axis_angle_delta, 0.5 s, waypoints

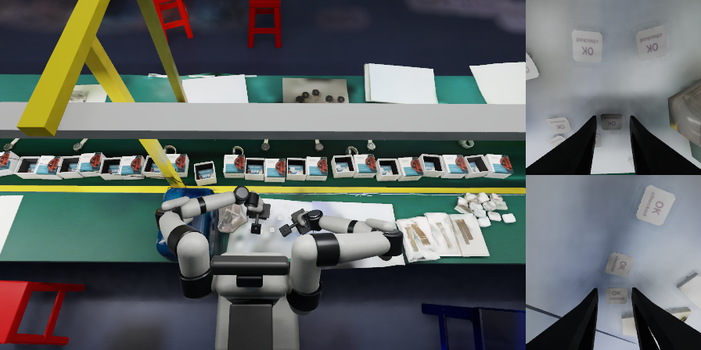R 271 -201 17, -1 1 -100, 87 49 0, 33. L 323 -8 16, 0 1 -100, 11 99 1, 33. Camera -111 -31 1290, 46 0 -89, 1 -100 0

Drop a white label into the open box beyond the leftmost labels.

right position: 0.2 -0.1 -0.1; rotation: -0.63 -0.26 -0.73 0.9; gripper: 2.7
left position: -0.1 -0.2 -0.2; rotation: -0.83 0.46 0.32 0.2; gripper: 2.8
